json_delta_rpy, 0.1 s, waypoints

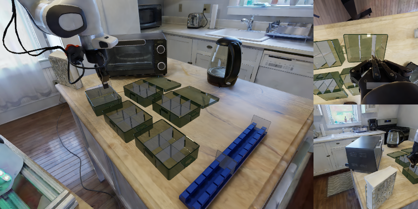R 438 -24 75, 7 2 -100, 44 90 5, 2. Camera 9 -560 384, 71 45 -54, 52 -85 -4

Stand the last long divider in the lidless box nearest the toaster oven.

{"arm": {"position": {"x": -0.4, "y": -0.5, "z": -4.5}, "rotation": {"roll": 0.1, "pitch": 0.4, "yaw": 0.4}, "grip": 0.00}}
